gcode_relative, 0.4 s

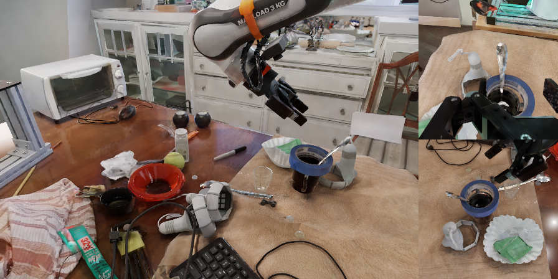R 514 -111 228, -79 -19 -58, -22 97 -1, 70. Camera 385 523 511, 47 -73 -50, -85 -53 -1

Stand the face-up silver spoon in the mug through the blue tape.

G91 G1 X0.0 Y0.4 Z0.0 A0.1 B0.0 C0.1 S69.6
